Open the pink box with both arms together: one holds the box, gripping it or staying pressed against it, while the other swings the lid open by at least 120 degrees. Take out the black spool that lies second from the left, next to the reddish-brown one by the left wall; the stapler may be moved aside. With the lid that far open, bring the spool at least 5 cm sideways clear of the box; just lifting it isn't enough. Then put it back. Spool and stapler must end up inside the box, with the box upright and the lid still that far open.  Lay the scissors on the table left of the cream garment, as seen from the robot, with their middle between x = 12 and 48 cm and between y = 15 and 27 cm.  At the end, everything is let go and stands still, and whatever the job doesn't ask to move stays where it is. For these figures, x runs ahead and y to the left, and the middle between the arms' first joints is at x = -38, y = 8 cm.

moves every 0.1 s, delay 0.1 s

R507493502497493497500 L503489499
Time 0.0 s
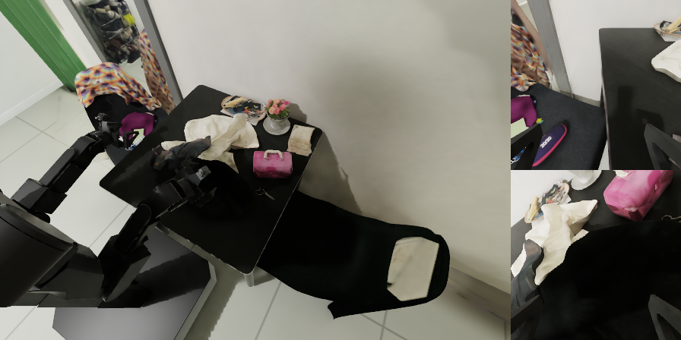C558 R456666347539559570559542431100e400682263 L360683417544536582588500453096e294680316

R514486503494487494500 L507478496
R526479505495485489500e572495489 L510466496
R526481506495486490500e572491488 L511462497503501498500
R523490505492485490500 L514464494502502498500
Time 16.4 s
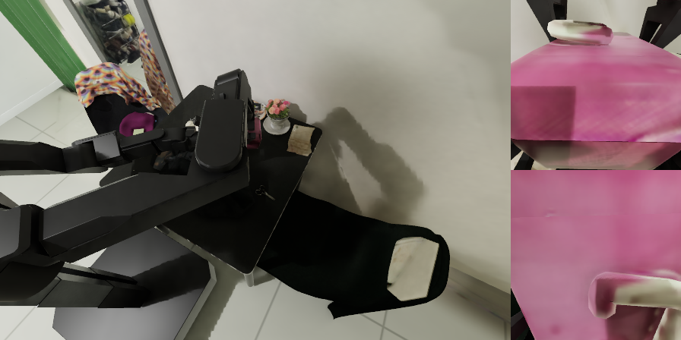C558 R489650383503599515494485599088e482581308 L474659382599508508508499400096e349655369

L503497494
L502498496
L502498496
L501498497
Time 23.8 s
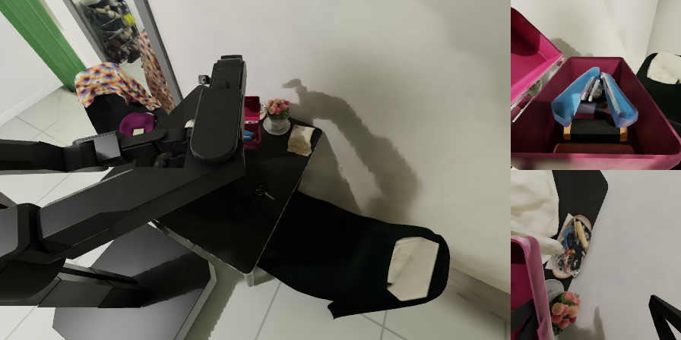C558 R476629421484573567495432573100e477578316 L475658381599509508508500400086e350654369

R507509519487502498500
R508510517487503497500
R508510516488503497500
R508504507492503497500
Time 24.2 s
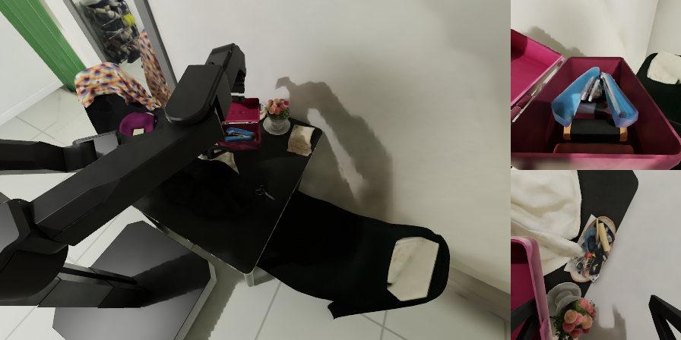C558 R476637426484586549493450586100e464575331 L475658382599509508508500400086e350654369

R510499498495504497500
R512492483497502499500 L500502497
R511488476497501499500 L500502499
R510487480 L499501500
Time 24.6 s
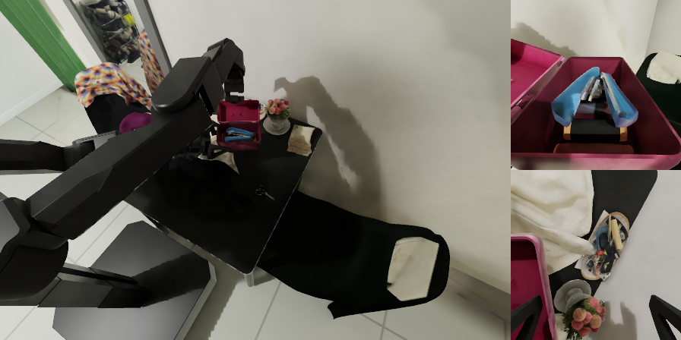C558 R478638422489590542494457590101e460574335 L475658381599509508508500400086e350655369

R506489484500500501500
R501491486498500501500
R500489486498499501500
R507488487
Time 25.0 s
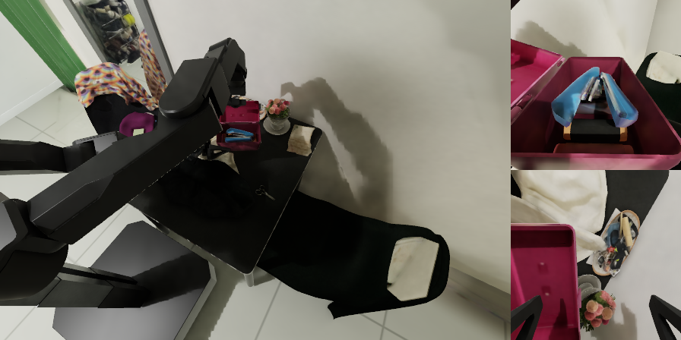C558 R478636417489591539493460591101e465572330 L475659381599509507508499400086e350655369

R507491488499501501500
R506494488
R505492492500501500500
R506491490500501500500
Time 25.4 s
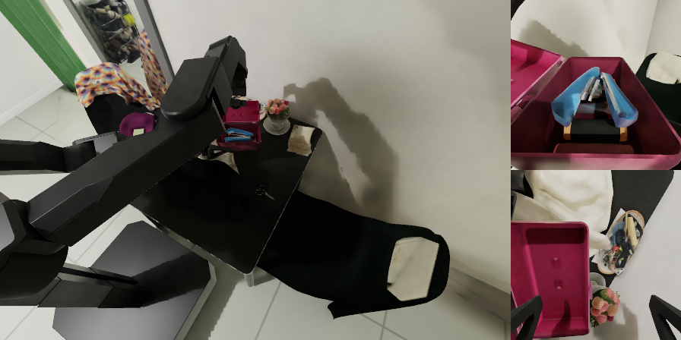C558 R479635413489592537493463592101e467570327 L475659381599509507508499400086e350655369

R507491490500501501500
R505492492
R505494495
R504495497
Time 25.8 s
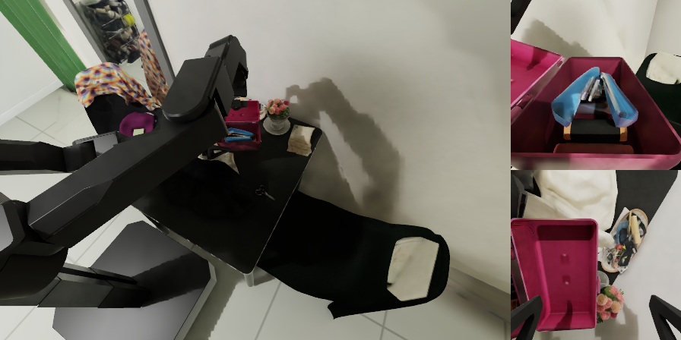C558 R480634411489593536494463593101e468569326 L475658381599509507508500400086e350655369

R504495498
R505495498
R504495498
R504495498
R502496499
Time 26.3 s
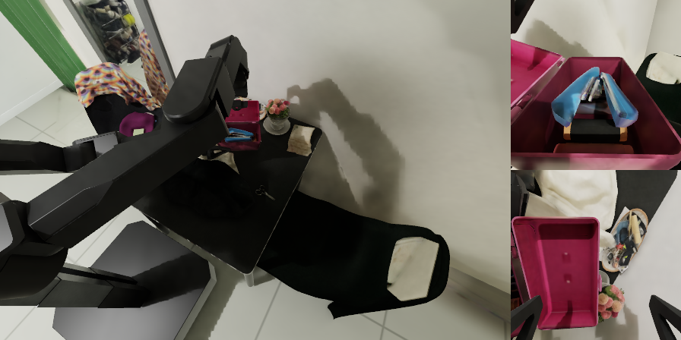C558 R481634410489593536495463593101e469569325 L475658381599509507508500400086e350655369

R500498500
hold
hold
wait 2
R504503485496500499460
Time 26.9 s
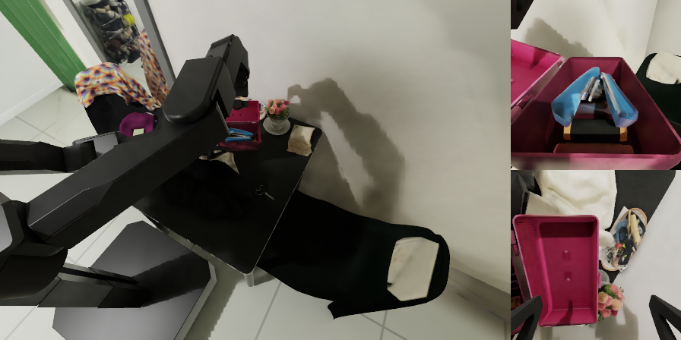C558 R481633410489592537495463593101e470568323 L475658381599509507508500400086e350655369

R507507471492500499460
R509508466491500499460
R510510465491500498460
R507511464491499498469
